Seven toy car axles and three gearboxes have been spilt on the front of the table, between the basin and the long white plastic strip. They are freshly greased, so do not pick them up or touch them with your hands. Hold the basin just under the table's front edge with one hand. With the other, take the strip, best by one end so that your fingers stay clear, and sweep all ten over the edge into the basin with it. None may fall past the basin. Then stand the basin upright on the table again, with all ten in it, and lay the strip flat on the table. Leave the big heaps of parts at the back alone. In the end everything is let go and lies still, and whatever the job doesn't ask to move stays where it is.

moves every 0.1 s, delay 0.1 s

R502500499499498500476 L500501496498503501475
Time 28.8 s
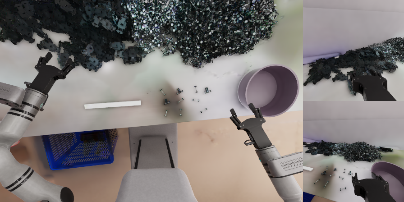C600 R583628222477558578596499530064e574572115 L421629265520559578596503473065e429591156

R505500498498495500476 L500502491497506501475
R508500498498492499485 L499502488495509502485
R508500498498491498500 L499503486494509502500e471489498
R509500497497491498500 L498502486495510503500e471488498
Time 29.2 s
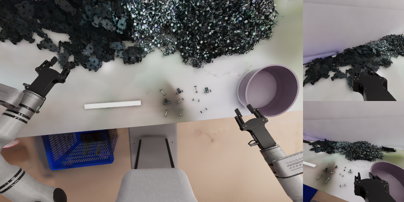C600 R585628221471560575593499537042e580571116 L422630262527564572593502464041e424589156

R506500498498493499500 L496503489496507502500
R506500498498493499500 L497503489496507502500
R507500497497491499500 L500503487495509503500
R510499498497490498500 L499503485495510504500
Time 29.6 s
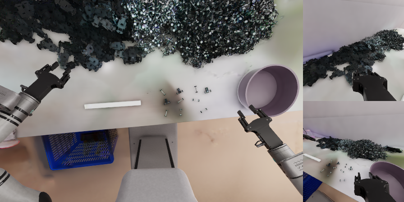C600 R588629220465562570589499545042e588569119 L421631257532568566589502454041e416585156

R507499499498493499500 L500502490496508503500
R507499499498493499500 L499502490496507502500
R508500497498491498500 L500502487496509503500
R510499498498491497500 L499503485495510504500
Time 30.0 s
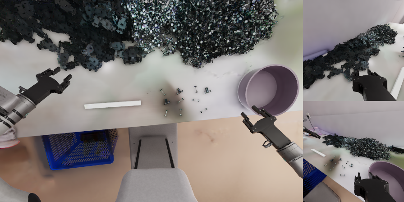C600 R591629218458566562582499557042e597567124 L421632251537574556582503442041e411582158

R507499499498494499500 L499502490496507503500
R508499499498493499500 L499501490497507503500
R509500497498491498500 L500503486496510503500
R510499498498491497500 L499503485495510504500
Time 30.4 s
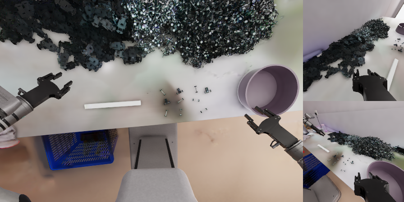C600 R594629217453569556576500564042e603565128 L421633247539578548575503434041e407579159

R507499499499493498500 L498501490497507503500
R506499499499493499500 L499501490497508503500
R507500497498491498500 L499503487496509504500
R509499498498491497500 L499503486496510505500
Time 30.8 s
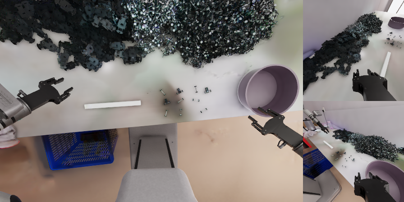C600 R598630216449571548567499574042e609563135 L421634241541583537565502424041e403576162

R507499499498493498500 L499502489497507504500
R507499499498493498500 L499502489497507504500
R509499498498491498500 L499503487497509505500
R510500497498491498500 L498502486497510505500
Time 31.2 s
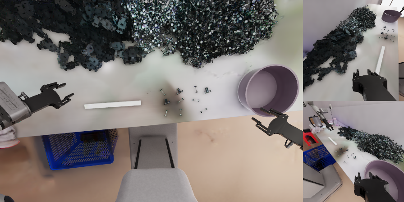C600 R600630215446574541560499580042e613560140 L421635237540587529556502418041e402574163

R507499499498494498500 L498501490498507504500
R507499499499493498500 L498501490498507504500
R509500497499491497500 L499503487497510505500
R510500497498491497500 L498503486497510506500
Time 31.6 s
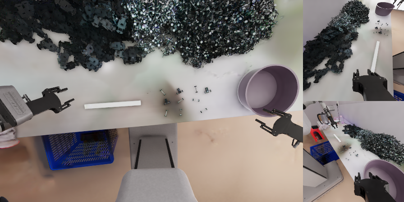C600 R604630214444577532549499587042e617558148 L421637231538590520544501410041e400573164

R507499499499493498500 L499501490498507504500
R507499500499494498500 L498501490499507504500
R507500498499494497500 L498502490499508505500
R507500499499494497500 L498502489498507504500
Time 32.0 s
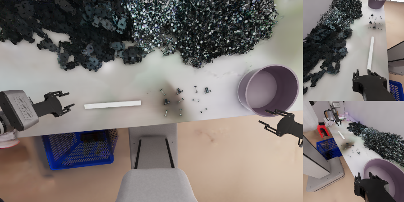C600 R607630213444579525540499592042e619556155 L421637226534593513534501406041e399571165

R507500498499494498500 L498502490498506504500
R506499499499494498500 L499501492499506504500
R504499500499497499500 L500500495500504502500
R503499500499497499500 L499501496500503502500
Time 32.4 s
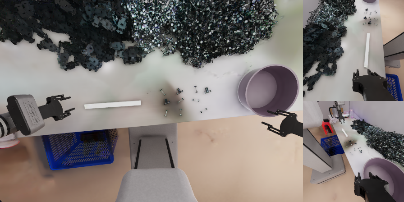C600 R610630212444581519532500595042e620554159 L421638223530595509526501403041e398571165

R504500498499496499500 L498502494499504503500
R504499500500496499500 L498501493499504503500
R504499500500497499500 L499500494499504502500
R504500499500497498500 L499501494499504502500
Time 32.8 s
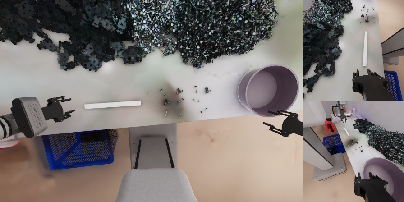C600 R611630211444581516528500596042e620553162 L420638221528596507521501402041e398571164

R504500499499497498500 L499501495500503502500
R504500500500497499500 L499501495500503502500
R503499500500497499500 L498501494499503503500
R503499499499497499500 L499501495499504503500
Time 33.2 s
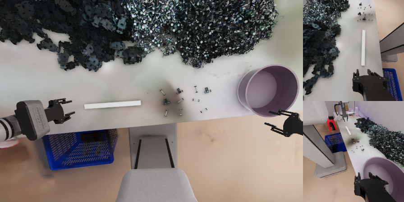C600 R612631211445582514524500597042e620552165 L420639219525597505516500401041e398571164

R503499500 L499501497500503502500
R503499500500498499500 L499500497500503501500
R503500499500497499500 L499501495500503502500
R503500499 L499501494499503502500
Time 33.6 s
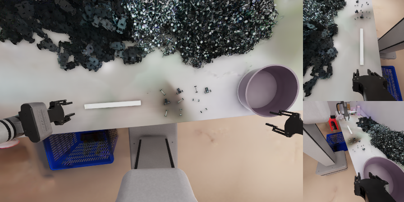C600 R614631210446583511520500598042e620552167 L420639217523597503512501401041e398570164

R503499500500498499500 L499501494499503502500
R502499500500497499500 L498501496500502502500
L499500498
hold
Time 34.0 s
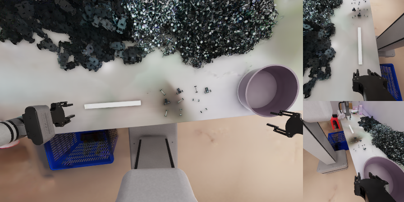C600 R614630210446584510517500599042e620551169 L420640216521598502509500400041e398570163

hold
hold
R501503500499500499500 L503503500
R502505500 L506507500500501499500
R501508502 L511509502
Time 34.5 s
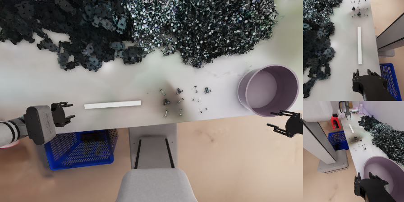C600 R615631210447584509517500599042e620551169 L420640215520598502508500400041e398571163

R500509502500500499500 L511510502
R499509502 L512510502
R500510501500500499500 L512510502500500499500
R500509500 L511508502
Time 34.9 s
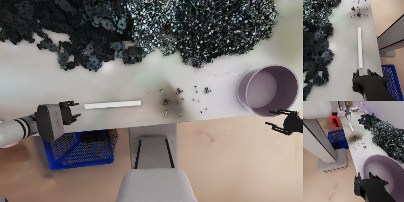C600 R615634211448585509517500599042e620552170 L424644216521598502508500400041e400573163

R499508501 L510508502
R498507501 L509509502500500498500
R497506502 L508509502
R498506501500500499500 L507507502
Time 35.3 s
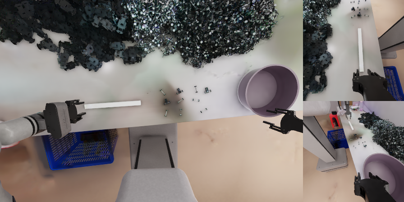C600 R616637211448585509517500599042e619553171 L428647216523597501507500400041e402575164

R498506501 L508506502
R498506499 L507506502
R499505499 L506506501
R499505499 L505505501
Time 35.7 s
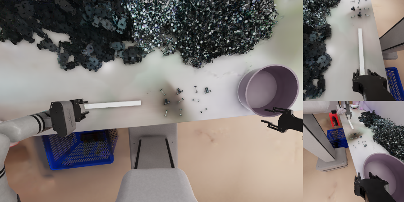C600 R615639211449586509517500599041e619554171 L431650217523597501507500400041e404576164

R498504501 L503505501
R497504501 L502505501
R498504501 L502505501
R498504501 L502505501
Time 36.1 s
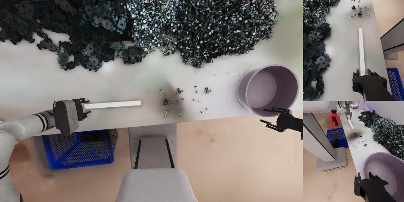C600 R615640211449586509517500599041e619555171 L431652217523597501508500400041e405577164

R498504501 L501505500
R498504500 L501505500
R498504500 L501506500
R498503500 L501504500
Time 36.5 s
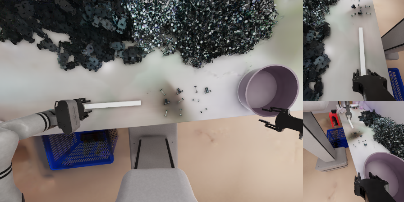C600 R615641211449586509517500599041e618555172 L432654217523597502507500400041e405578164

R498503501 L501504500
R498504501 L501505500
R498505501 L501505500
R497504500 L501505500
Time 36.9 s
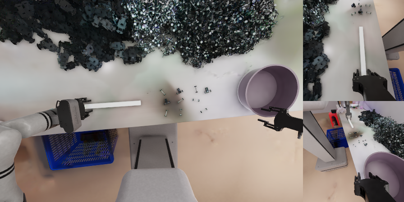C600 R614642211449586509517500599041e618556172 L432655217523597502508500400041e406578164

R498503500 L501504500
R499502500500500500460 L501502500500500499460
R499501500500500500460 L500501500500500499460
R498501501500500500473 L500500500500500499473
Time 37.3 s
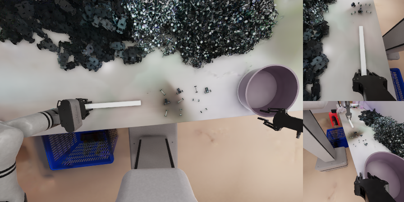C600 R614643211449586508516500599018e618556172 L432657217524597501507500400023e406578164

R499501500500501500492 L500500501500500500482
L500500501500500500482
L500500501501500500482
hold
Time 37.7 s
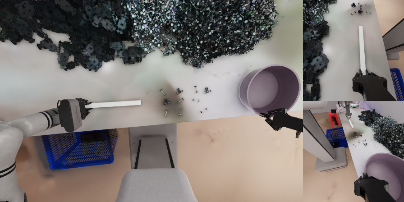C600 R614643212449586509517500599003e618556171 L432657217524597501507500400019e406578164

hold
hold
hold
hold
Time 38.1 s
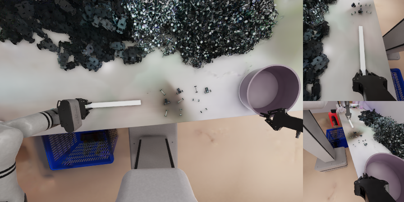C600 R614643212449586509517500599003e618556171 L432657217524597502507500400019e406578164

R498496497 L500497500
R496491495 L500493500
R494489492 L500490499
R493489491 L500490499
R493491491 L501490500
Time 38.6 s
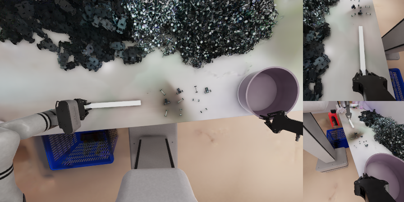C600 R611641209450586508518501598002e619556165 L432654217524597502507501400019e406578164

R493490492 L501490501
R493490493 L501491501
R493493493 L502494501
R492496492 L503496501
